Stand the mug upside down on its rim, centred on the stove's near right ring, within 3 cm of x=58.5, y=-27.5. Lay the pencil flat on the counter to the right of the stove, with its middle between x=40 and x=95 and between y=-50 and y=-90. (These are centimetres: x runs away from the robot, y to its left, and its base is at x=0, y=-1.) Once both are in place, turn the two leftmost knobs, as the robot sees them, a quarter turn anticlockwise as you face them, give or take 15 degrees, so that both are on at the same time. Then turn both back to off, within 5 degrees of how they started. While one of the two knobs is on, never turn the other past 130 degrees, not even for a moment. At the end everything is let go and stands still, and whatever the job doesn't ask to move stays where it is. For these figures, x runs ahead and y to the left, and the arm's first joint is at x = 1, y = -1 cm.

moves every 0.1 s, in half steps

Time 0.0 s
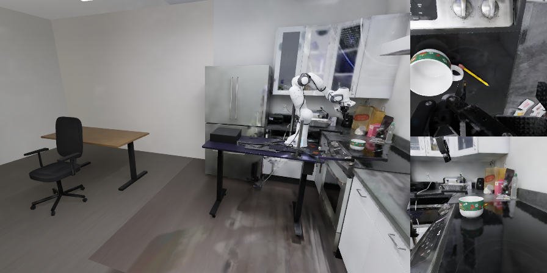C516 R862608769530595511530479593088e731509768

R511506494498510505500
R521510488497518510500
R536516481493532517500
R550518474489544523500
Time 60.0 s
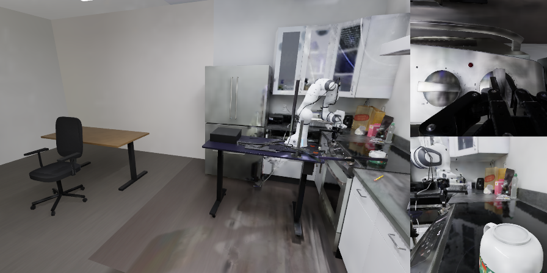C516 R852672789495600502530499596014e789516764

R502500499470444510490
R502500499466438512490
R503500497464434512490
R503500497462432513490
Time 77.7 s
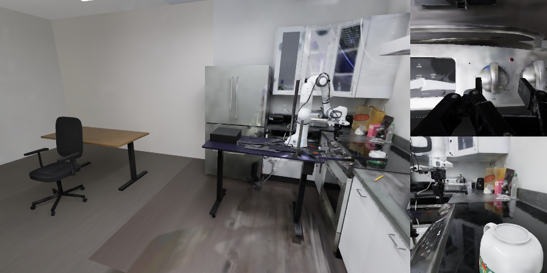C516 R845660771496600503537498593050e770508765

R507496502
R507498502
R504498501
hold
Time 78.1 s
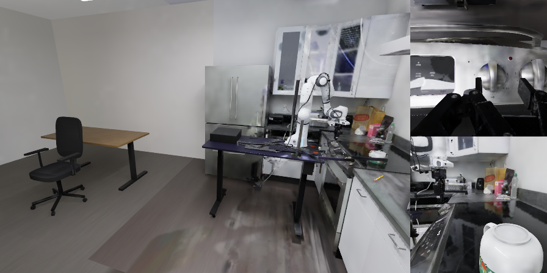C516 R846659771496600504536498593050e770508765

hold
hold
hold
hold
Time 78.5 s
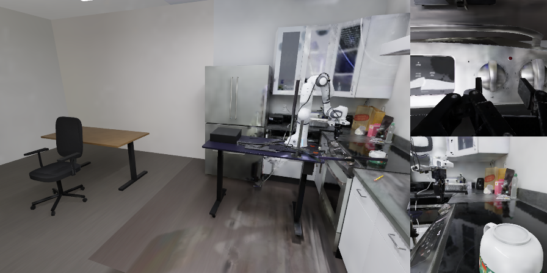C516 R846659771496600504536498593050e770508765

hold
hold
hold
hold
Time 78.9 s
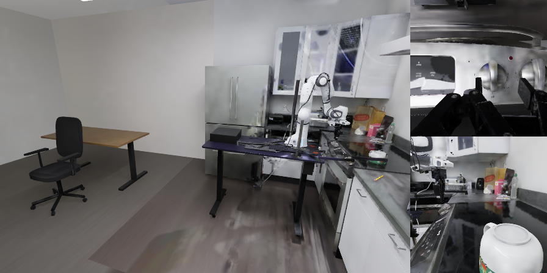C516 R846659771496600504537498593050e770508765

hold
hold
hold
hold
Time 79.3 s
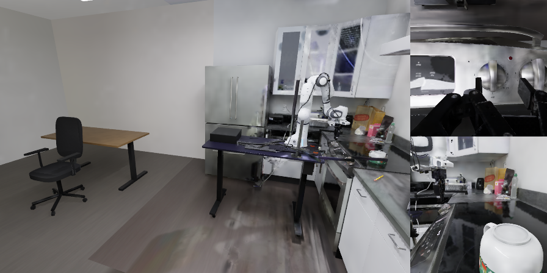C516 R846659771496600504536498593050e770508765

done
